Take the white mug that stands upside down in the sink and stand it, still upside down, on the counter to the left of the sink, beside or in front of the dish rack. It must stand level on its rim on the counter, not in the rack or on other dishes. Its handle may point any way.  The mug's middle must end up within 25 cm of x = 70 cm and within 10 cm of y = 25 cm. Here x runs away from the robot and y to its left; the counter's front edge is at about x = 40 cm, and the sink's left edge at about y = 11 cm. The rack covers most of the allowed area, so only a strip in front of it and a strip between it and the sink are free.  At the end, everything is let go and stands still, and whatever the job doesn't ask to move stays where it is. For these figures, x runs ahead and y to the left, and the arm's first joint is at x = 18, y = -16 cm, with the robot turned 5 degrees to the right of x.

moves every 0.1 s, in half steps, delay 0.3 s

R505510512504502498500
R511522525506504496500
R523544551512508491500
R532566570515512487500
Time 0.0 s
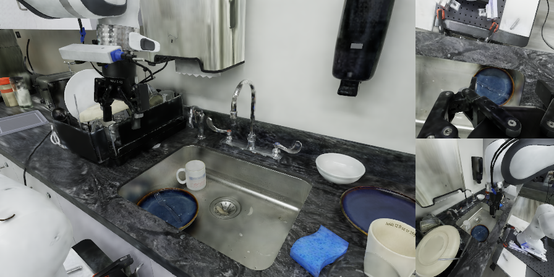C527 R448563387489598483412498548088e416477286

R541588590521514481500
R550602601523518479500
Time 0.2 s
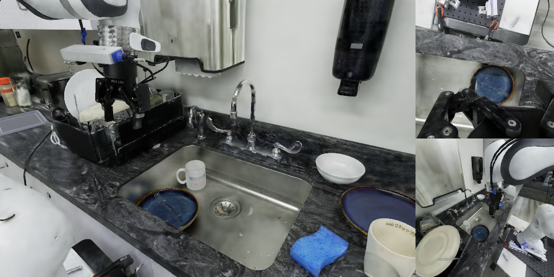C527 R449564388490598485413498548088e416477287

R554608609525518477500
R556610611525520477500
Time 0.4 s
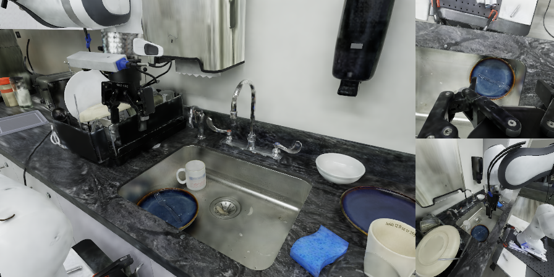C527 R451568394492599490414498551088e417476290

R558610613525520477500
R557610615525520477500
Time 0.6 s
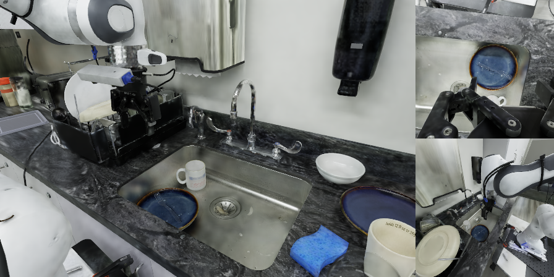C527 R454576402497600497416499554088e419475294

R557610617527520478500
R553612617527518478500
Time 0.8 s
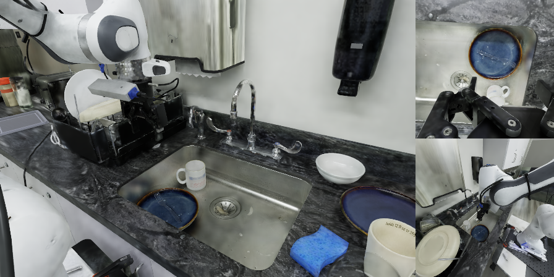C527 R458583410503600504418500558088e422474301

R551614615527518480500
R533584588519514489500
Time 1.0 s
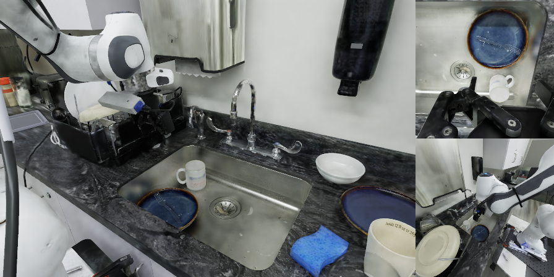C527 R463591418511599510421502561088e425474309

R529578588520514493500
R522554571516510495500
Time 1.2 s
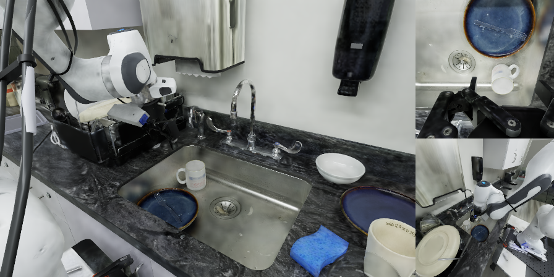C527 R466597424517597515423503564088e429474316

R528560577514508495500
R533574580512506497500
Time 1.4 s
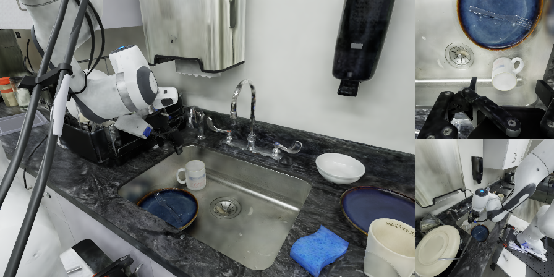C527 R470606431523595520426504567088e438476326

R533582580508506500500
R528586577506504502500
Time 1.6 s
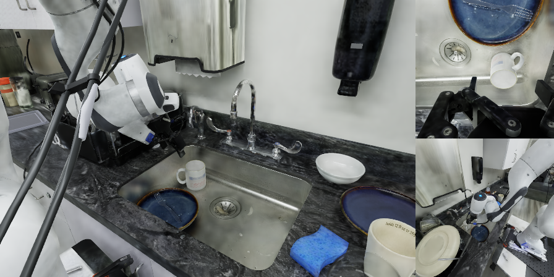C527 R471611436526594523428503569088e443479332

R522576567
R517562557
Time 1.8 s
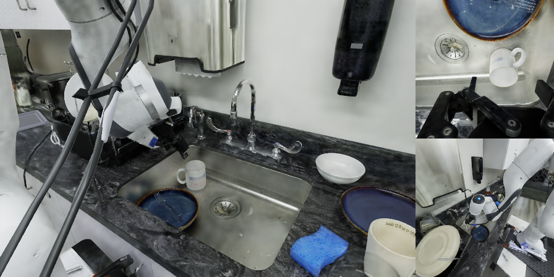C527 R474615440527593525429502570088e447481337

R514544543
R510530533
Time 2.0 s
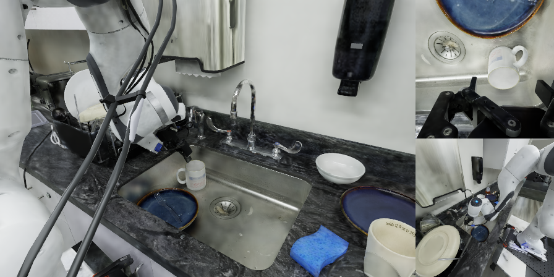C527 R475620443527593525429502571088e451484342

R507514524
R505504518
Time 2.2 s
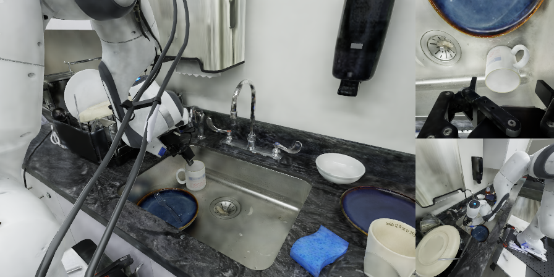C527 R477626447527593525429501571088e454489347

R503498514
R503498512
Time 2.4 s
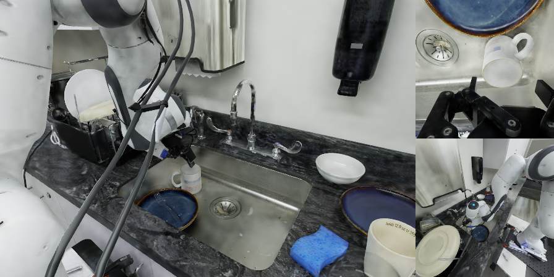C527 R478629448526593525430501571088e455491350

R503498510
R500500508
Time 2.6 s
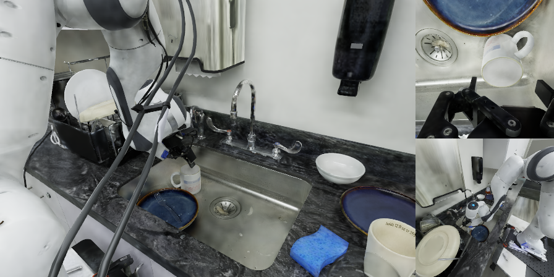C527 R478629449526593525430501571088e456491350

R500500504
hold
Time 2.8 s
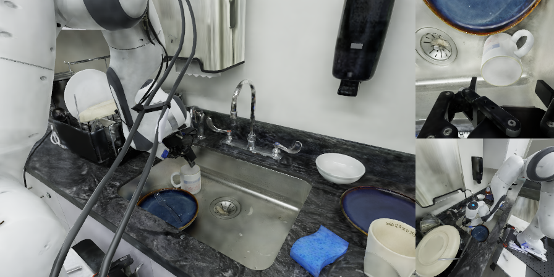C527 R478629450527593526430501571088e456491351

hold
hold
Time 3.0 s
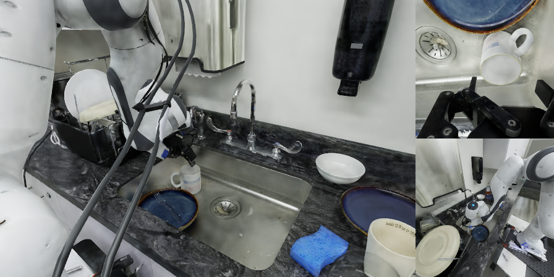C527 R478629450527593526430500571088e456492351

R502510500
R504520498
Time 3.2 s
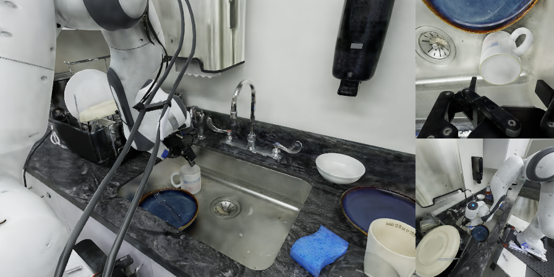C527 R478629450527593526430500571088e456492351

R502538500
R500552502
R502560506
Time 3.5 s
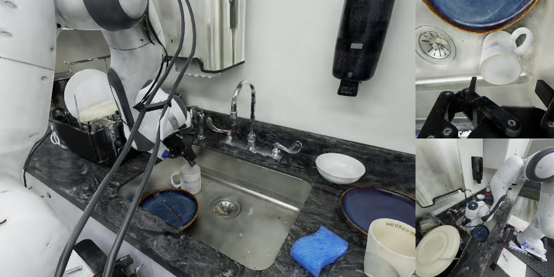C527 R478629450527593527430500571088e456492351

R503564510
R509560516
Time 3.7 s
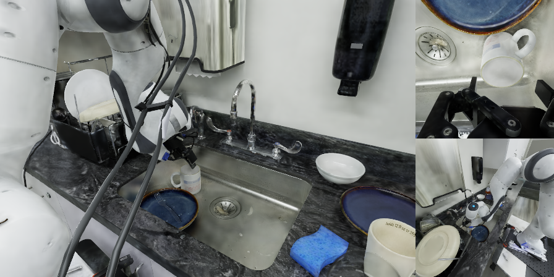C527 R478632450527592527430500571088e456493353

R513554519
R515546523
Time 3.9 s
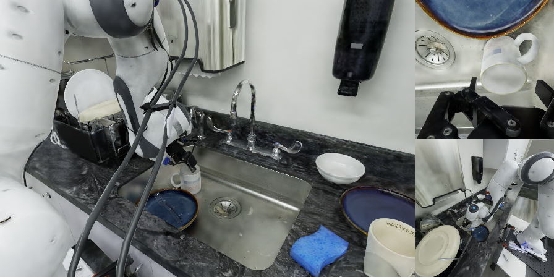C527 R478636450527593526430500571088e457495355

R517540525
R515532521
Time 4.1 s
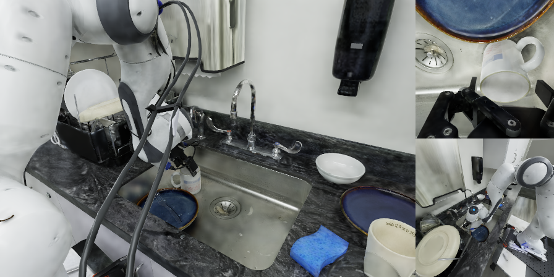C527 R479640450527593526430500571088e457497357

R515524519
R511516513
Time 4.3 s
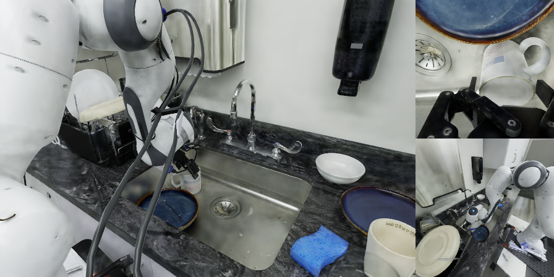C527 R480644451527593526430500571088e458501360

R507508510
R502502506
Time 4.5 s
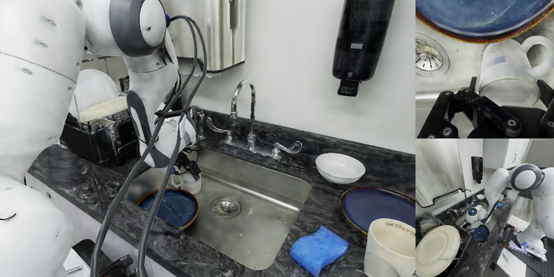C527 R481647452527593526430500571088e459503362

R500500504
hold
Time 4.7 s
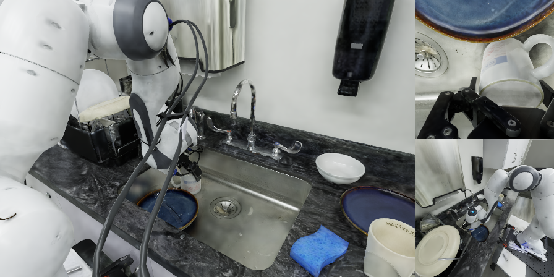C527 R482648453527593526430500571088e460504363

hold
hold
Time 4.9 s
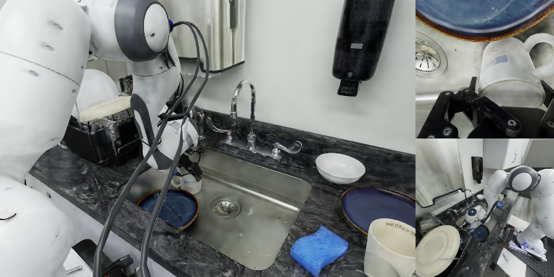C527 R482648454527593526430500571088e460505363

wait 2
R500500500500500500460
R500500500500500500460
R500500500500500500460
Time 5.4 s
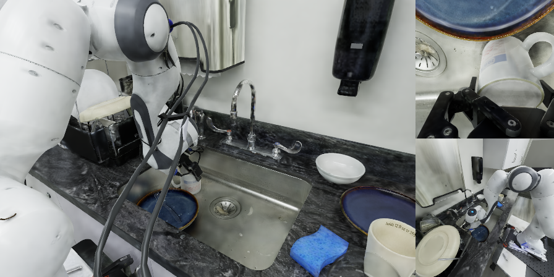C527 R482648454527593527430500571088e460505363

R500500500500500500460
R500500500500500500460
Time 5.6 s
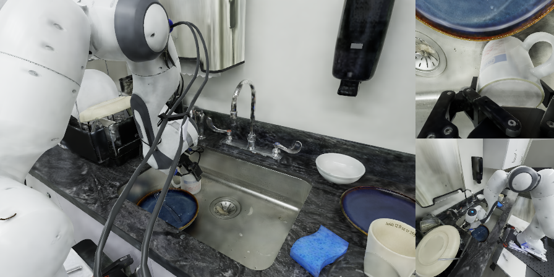C527 R482648454527593527430500571084e460505363

R500500500500500500460
hold
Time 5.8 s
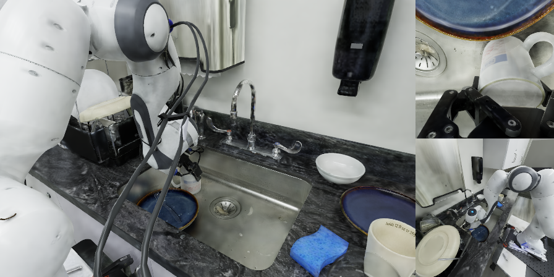C527 R482648454527593527430500571082e460505363

hold
hold
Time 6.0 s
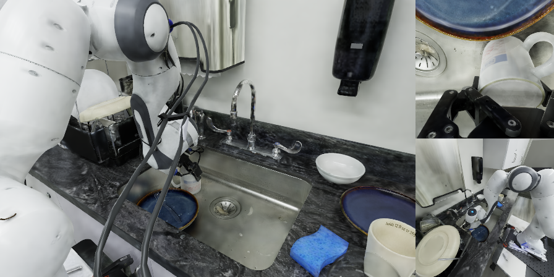C527 R482648454527593527430500571082e460505363

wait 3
R500488500
R500474500
R500448500
R500420500
R498380494
R499350480
R487332447494500496490
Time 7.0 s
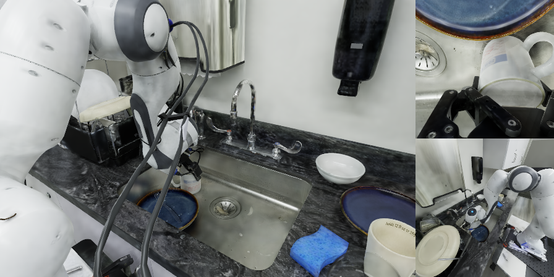C527 R482647455526593527430499571082e460504363

R473324419492498496490
R453336384492498494490
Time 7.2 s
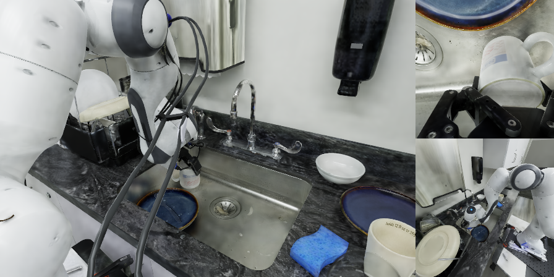C527 R482641457525592529430497571082e460502360

R440350361490498495490
R427376340490500495490
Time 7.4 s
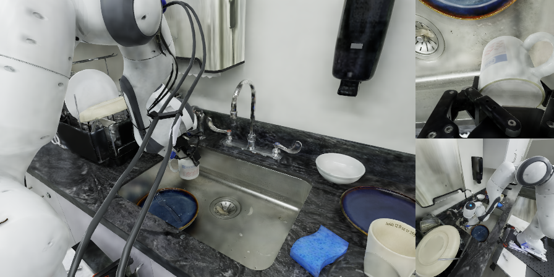C527 R482633458525592530430496571082e459498357

R416394328490500495490
R408420325490500493490
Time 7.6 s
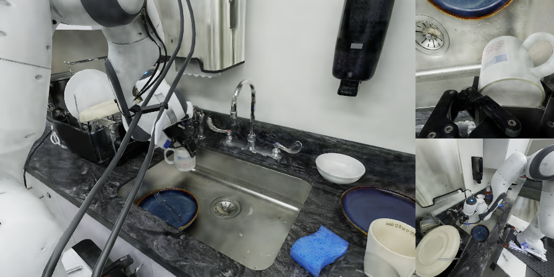C527 R477619454524592530430495571082e454488347

R402438323491500490490
R398460327491500490490
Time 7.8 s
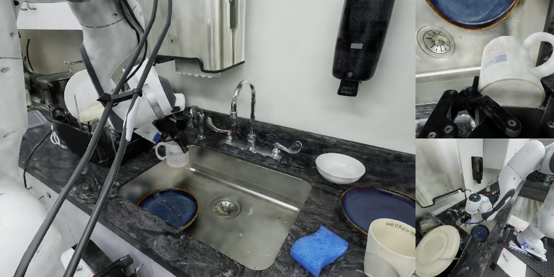C527 R471611447523593530430495571082e447482337

R392474334493500490490
R387484348493500490490
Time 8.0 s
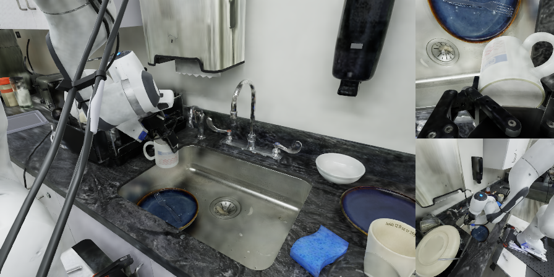C527 R463606437522593529430495571082e438477328

R382488360495500490490
R374492395497502490490
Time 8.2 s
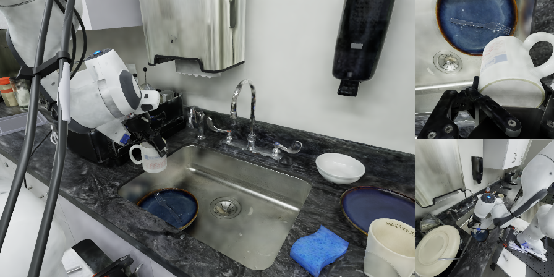C527 R454604427522594528430496571082e430475319

R368494425498502492490
R376498471498504492490
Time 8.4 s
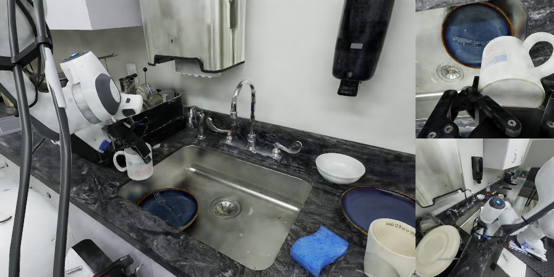C527 R444605418522594527429497570082e424474310

R388502506498504494490
R410508529498504494490
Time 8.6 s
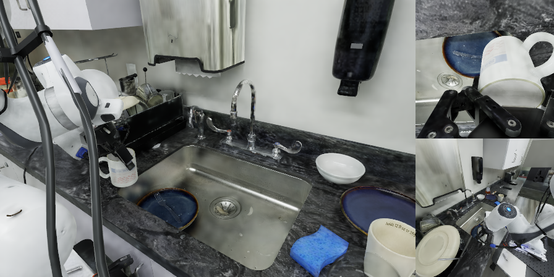C527 R433605412522594527428497570082e419474303

R424514542496504496490
R446526541494504496490
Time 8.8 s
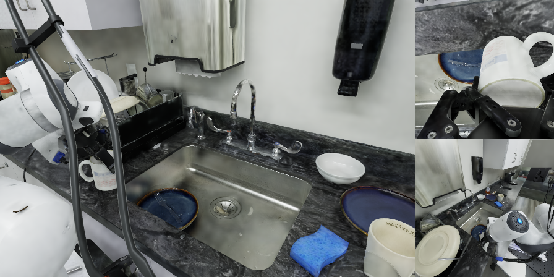C527 R422605409523593528428497569082e416475300

R462534536492504498490
R479534525492504498490
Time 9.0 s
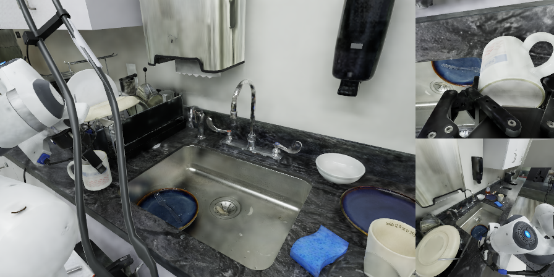C527 R413605411524593529428497569082e415475302

R493532516492504498490
R501520510494504496490
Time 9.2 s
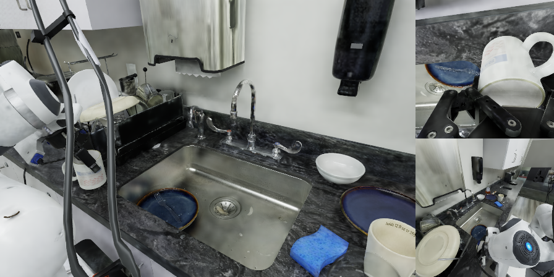C527 R408607414524593529428497569082e415475307

R506508506496504494490
R508500504496502494490
